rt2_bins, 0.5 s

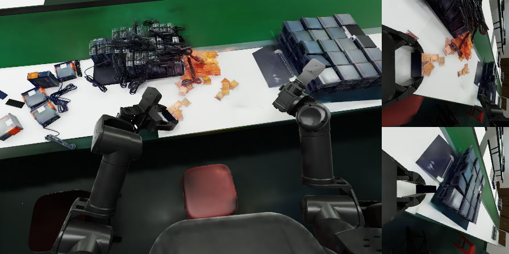R 536 -457 52, 43 -58 -69, -80 -60 0, 28. L 538 45 7, 37 -62 -69, -86 -51 0, 72. Camera 140 24 734, 42 -6 -91, -15 -99 0

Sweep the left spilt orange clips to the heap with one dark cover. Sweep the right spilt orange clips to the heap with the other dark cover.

0 128 128 128 128 128 128 194 137 105 128 128 129 145 72
